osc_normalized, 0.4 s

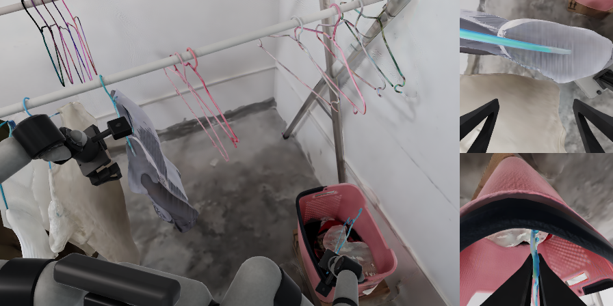R 383 -357 561, 35 5 -93, 30 94 16, 6. L 283 248 1165, 33 -1 -94, -65 -73 -22, 89. Camera -64 -236 1779, 56 25 -79, 28 -95 -11

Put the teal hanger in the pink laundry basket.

[-0.004, 0.006, 0.001, -0.001, 0.005, 0.006, 0.33, 0.000, 0.000, 0.000, 0.000, 0.000, 0.000, -0.97]
